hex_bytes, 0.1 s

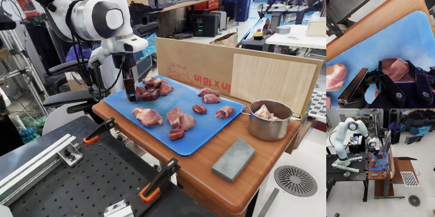R -152 331 627, -2 100 -2, -23 1 97, 56. Camera 358, -6 54 84, 99 11 0

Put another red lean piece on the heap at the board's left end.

800800800800800800CEF
